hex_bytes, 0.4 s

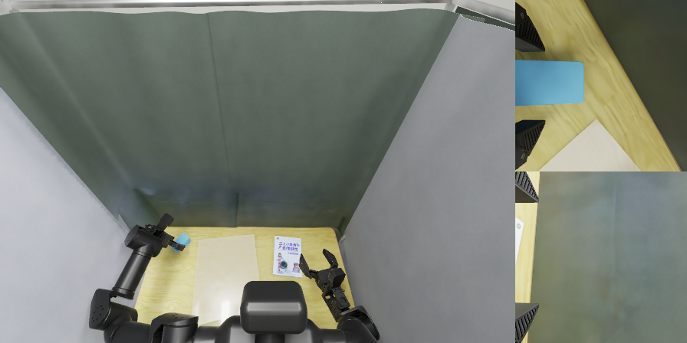R 230 998 455, -27 20 94, 96 13 25, 108. L -439 1125 552, 20 94 28, 83 -1 -56, 79. Camera 1174, -1 72 69, 100 1 0

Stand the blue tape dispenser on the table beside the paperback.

8008008008008008000008037F988A8067E7808502
